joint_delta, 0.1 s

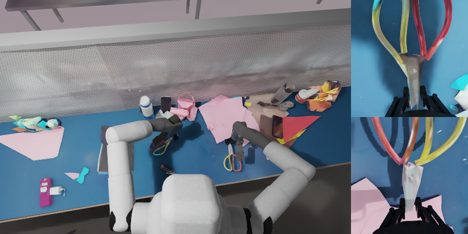R joints 77 52 -107 -83 -53 -53 36, 410 -303 51, 0 0 -100, -16 99 0, 18. L joints -93 12 128 -73 67 -55 -6, 438 67 61, 0 0 -100, 79 62 0, 20. Camera 56 57 1256, 40 0 -92, 2 -100 1

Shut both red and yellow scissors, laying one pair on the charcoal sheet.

R501495499496504503505482 L496506501494489502492480
